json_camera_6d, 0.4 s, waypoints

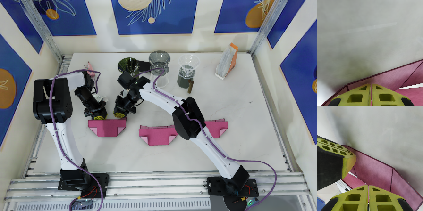R -202 47 913, -63 60 48, 77 42 49, 0. L -270 72 935, 39 75 53, 92 -28 -28, 0. Camera 851, -1 -52 -86
{"right": {"position": [-0.202, 0.047, 0.913], "rotation": [-0.094, -0.681, 0.726, 0.767, 0.415, 0.489], "gripper": 0.000}, "left": {"position": [-0.270, 0.072, 0.935], "rotation": [0.065, -0.597, 0.800, 0.918, -0.279, -0.282], "gripper": 0.000}}

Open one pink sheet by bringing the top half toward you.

{"right": {"position": [-0.194, 0.068, 0.912], "rotation": [-0.091, -0.661, 0.745, 0.790, 0.408, 0.458], "gripper": 0.000}, "left": {"position": [-0.271, 0.078, 0.947], "rotation": [0.071, -0.617, 0.784, 0.919, -0.264, -0.292], "gripper": 0.000}}
